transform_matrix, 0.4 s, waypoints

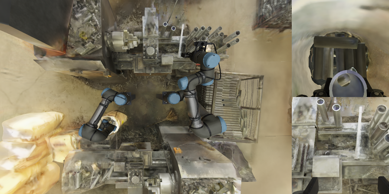R 380 -335 1344, 49 1 -87, 0 -100 -1, 87. L -463 661 570, -13 9 -99, 63 77 -1, 46. Camera 64 28 2137, -4 -1 -100, -2 -100 1
right matrix: 0.869 0.001 0.494 0.380 -0.003 -1.000 0.008 -0.335 0.494 -0.008 -0.869 1.344; gripper: 0.087
left matrix: -0.763 0.634 -0.126 -0.463 0.627 0.774 0.095 0.661 0.158 -0.007 -0.987 0.570; gripper: 0.046

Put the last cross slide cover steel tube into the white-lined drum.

left matrix: -0.757 0.639 -0.135 -0.455 0.631 0.769 0.103 0.658 0.170 -0.007 -0.985 0.518; gripper: 0.007
